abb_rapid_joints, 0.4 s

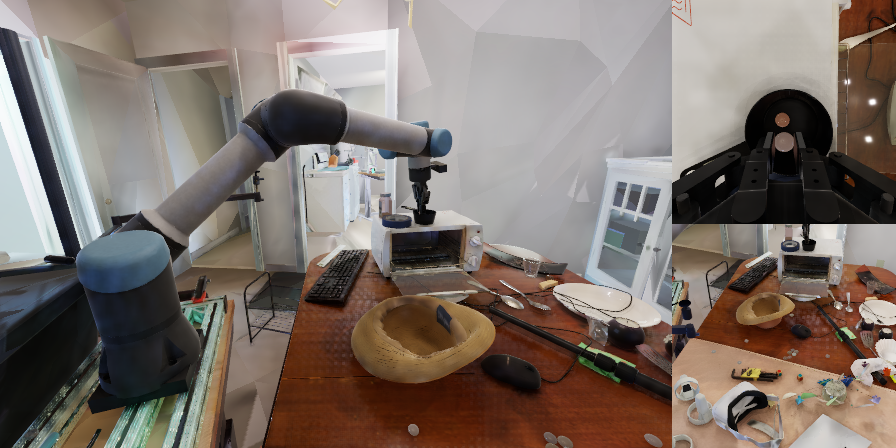R joints -163 -38 48 -108 -89 30, 778 388 258, 14 6 -99, -22 -97 -9, 18. Camera 230 -480 492, 23 93 -27, 97 -26 -5
MoveAbsJ [-162.7,-37.6,47.5,-108.3,-88.8,30.3], vmax, fine, tool0;
g_MoveTo 17.7;

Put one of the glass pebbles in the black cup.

MoveAbsJ [-162.8,-37.0,47.8,-108.6,-88.8,30.3], vmax, fine, tool0;
g_MoveTo 0.4;
